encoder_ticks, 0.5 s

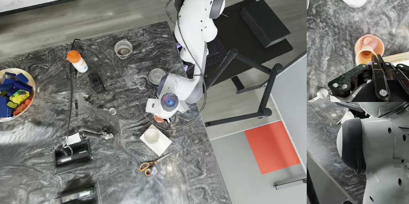R joints 19 12 27 -102 -11 109 42, 440 398 155, 0 -10 -99, -11 99 -10, 4. Camera 581 591 1160, -12 -26 -96, -90 43 0
2268,2180,2353,882,1926,3284,2529,4

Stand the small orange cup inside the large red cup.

2264,2214,2350,805,1899,3397,2551,0
